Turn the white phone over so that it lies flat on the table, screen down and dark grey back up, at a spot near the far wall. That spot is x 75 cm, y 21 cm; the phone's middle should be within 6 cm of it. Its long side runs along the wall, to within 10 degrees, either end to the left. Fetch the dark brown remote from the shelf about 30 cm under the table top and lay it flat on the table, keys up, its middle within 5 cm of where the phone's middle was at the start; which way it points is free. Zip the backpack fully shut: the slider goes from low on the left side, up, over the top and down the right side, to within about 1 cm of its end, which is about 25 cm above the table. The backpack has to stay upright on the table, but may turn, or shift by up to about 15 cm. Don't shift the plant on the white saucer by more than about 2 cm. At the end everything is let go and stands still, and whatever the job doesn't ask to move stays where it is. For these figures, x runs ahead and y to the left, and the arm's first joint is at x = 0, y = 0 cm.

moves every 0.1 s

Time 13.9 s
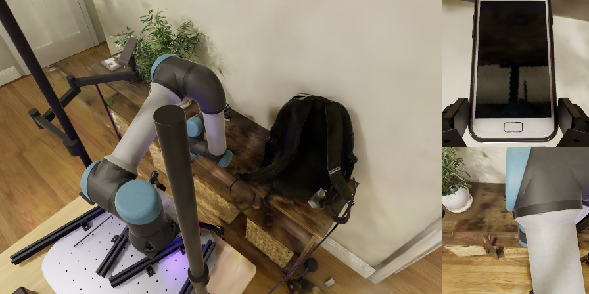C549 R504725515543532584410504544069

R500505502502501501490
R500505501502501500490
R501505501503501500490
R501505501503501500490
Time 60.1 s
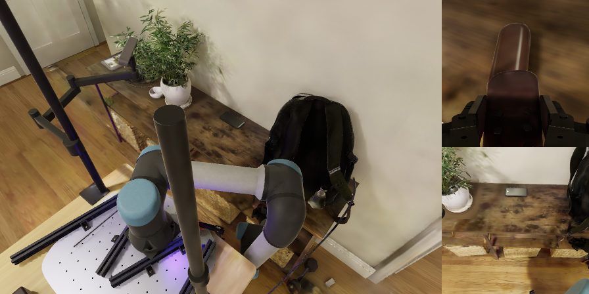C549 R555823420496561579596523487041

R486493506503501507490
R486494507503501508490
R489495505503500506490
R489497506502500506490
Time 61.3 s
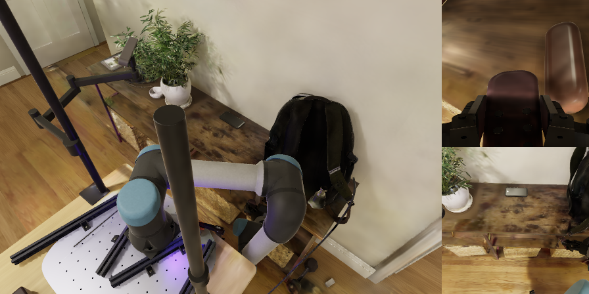C549 R543820425483554582588545488041

R492501503500499504490
R494501503500500503490
R494501503500500503490
R494501502
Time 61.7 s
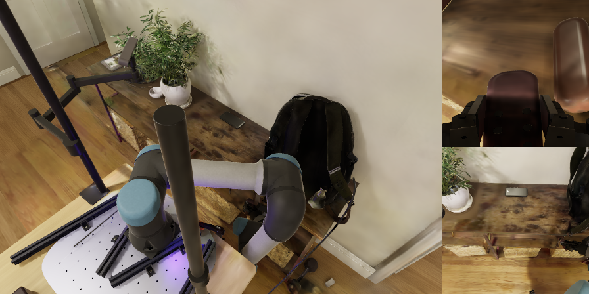C549 R540821426481553582587549489041

R493501502500499503490
R494501502
R494501502500500503490
R496501502
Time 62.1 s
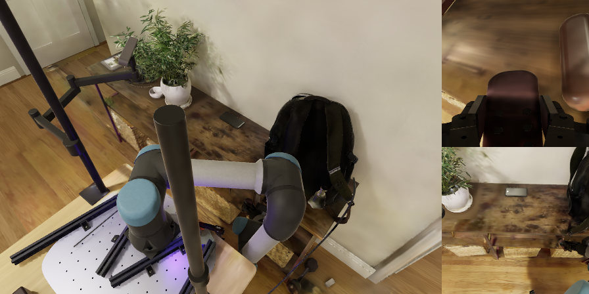C549 R538821426478553582585552489041

R496502502500500502490
R495502502500499502490
R495502501
R495501501501500502490
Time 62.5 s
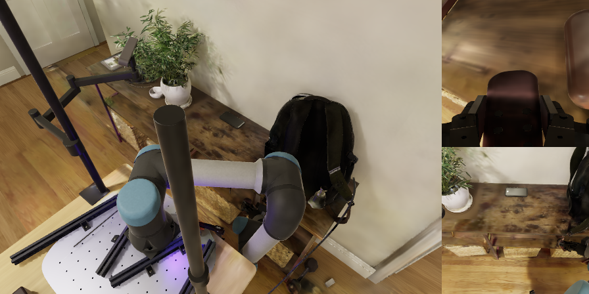C549 R537821427477552582584554490041

R497501501
R496501502500500502490
R496502501
R495502501
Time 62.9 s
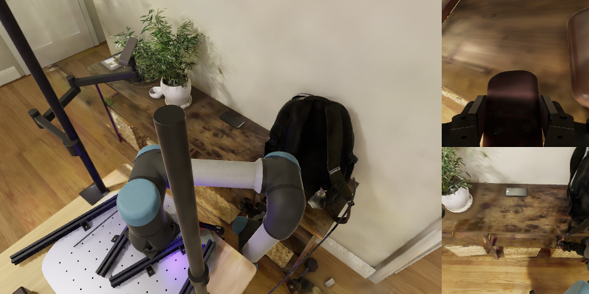C549 R536821427476552582583555490041

R496501501501500501490
R496502501
R495502501500500502490
R496502501
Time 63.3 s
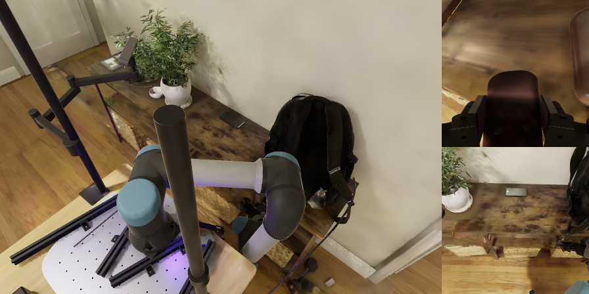C549 R536821427475552582582556490041

R497502501
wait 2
R498501500
hold
R493502502500499503490
R488502504500498506490
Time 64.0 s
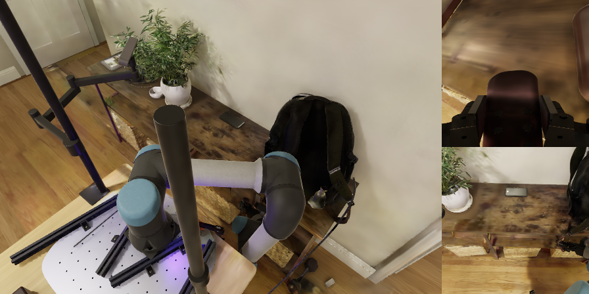C549 R534821428473551582581558490041

R484503505500498508490
R483503505499498508490
R484503504499498508490
R485502504499498507490
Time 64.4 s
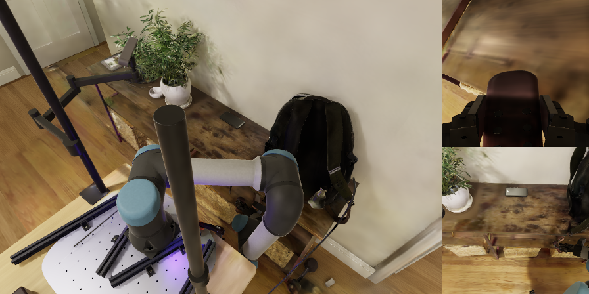C549 R528822430466549581575566492041

R486502503499498506490
R485502504499498506490
R483502504499498507490
R483502504499498508490
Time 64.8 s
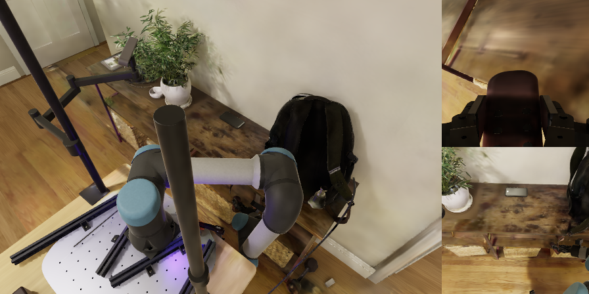C549 R524823431461547580570571492041

R482503504498498508490
R483503503498498507490
R483502503498498507490
R483501503499498507490
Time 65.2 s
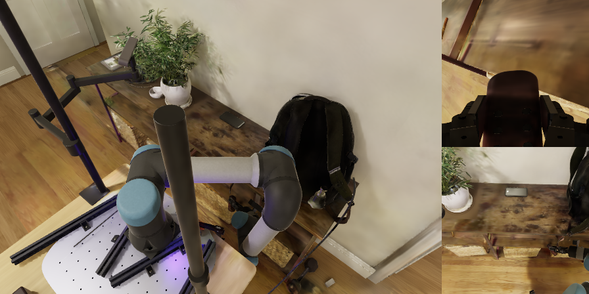C549 R517823432455544577563577493041

R482501503498497508490
R482501503498497507490
R483500502498497507490
R484500503499498507490
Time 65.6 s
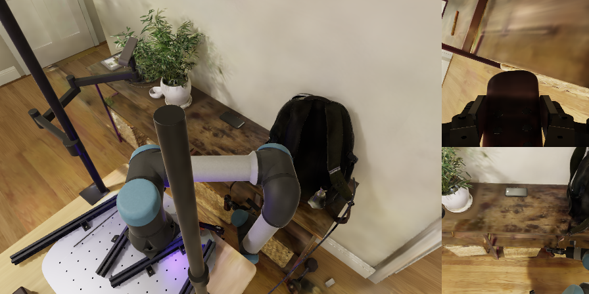C549 R511823433448541575556583493041

R483499502498498507490
R482499502498498507490
R482498502498497506490
R483498502498497506490
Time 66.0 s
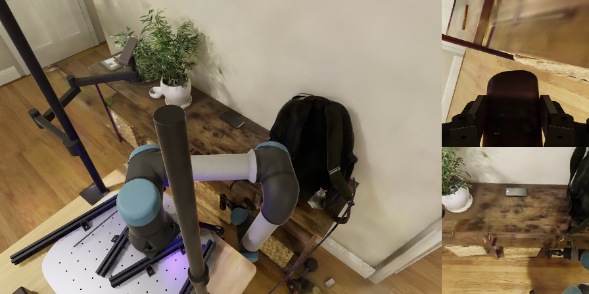C549 R505823434443538573549587492041

R483498502498497506490
R484498502498498507490
R487498502498498505490
R487498501498498505490
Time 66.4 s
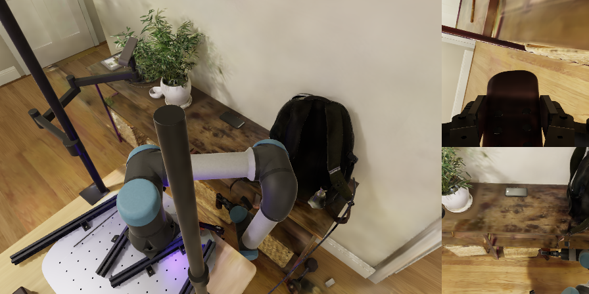C549 R500822435438536570543590492041

R486497501498498505490
R484495501498498506490
R483495502498498505490
R483495501497497505490
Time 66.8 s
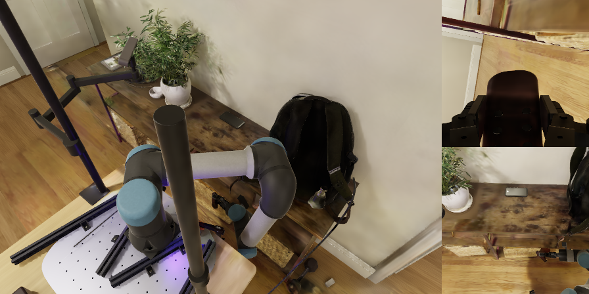C549 R494821435434533568537592490041

R484495502497497506490
R485495501497497506490
R486494501498498505490
R486493501498498504490
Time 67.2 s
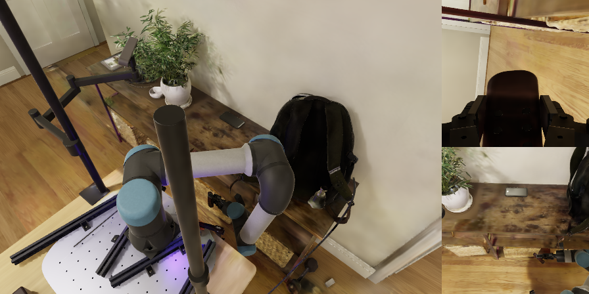C549 R488819436430531565531594488041

R485492501498498505490
R485492501497498505490
R486492501497498505490
R486492501497498504490
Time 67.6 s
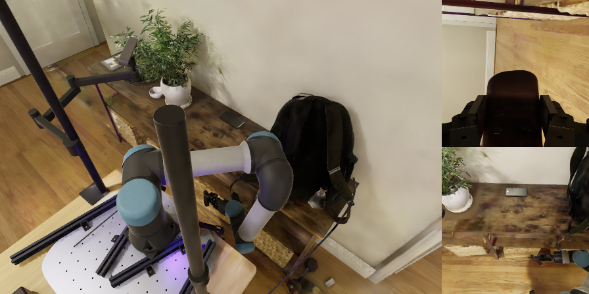C549 R482817436427528562525596486041

R486492501498498504490
R488493501498499503490
R488492501498499503490
R488491501497498503490
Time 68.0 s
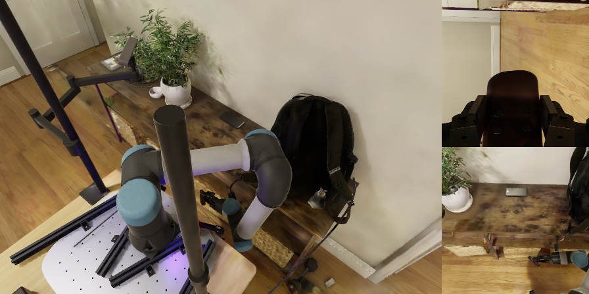C549 R477815436425527560521596484041

R487490501497498503490
R488490501497498503490
R487490501498499503490
R487490501497498503490
